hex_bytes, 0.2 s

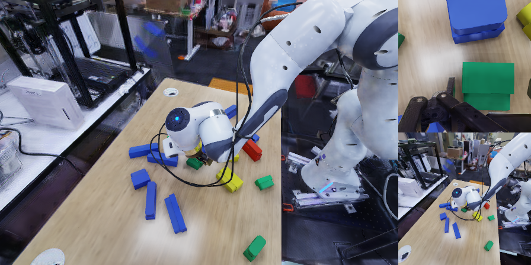R 27 657 484, 20 92 32, 85 0 -52, 87. Camera 693, 4 72 69, 100 -5 0

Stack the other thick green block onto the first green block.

80080882F80080080000B
